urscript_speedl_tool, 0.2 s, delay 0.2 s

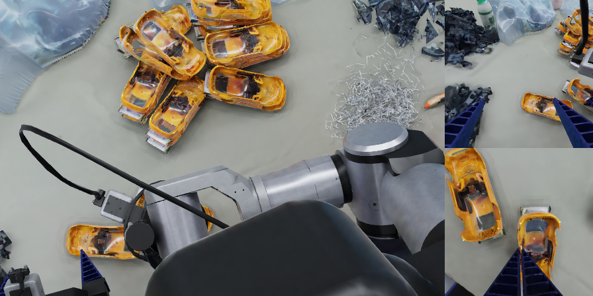R -95 1144 78, -21 97 8, 35 0 94, 5. L -258 1026 10, -22 59 78, 97 2 26, 103. Camera 1180, 0 98 18, 100 0 0

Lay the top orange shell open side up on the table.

speedl(in_tool([0.000, 0.000, 0.000, 0.00, 0.00, 0.00]), a=5) # right
rq_move(211) # right
speedl(in_tool([0.000, 0.000, 0.000, 0.00, 0.00, 0.00]), a=5) # left
rq_move(0) # left
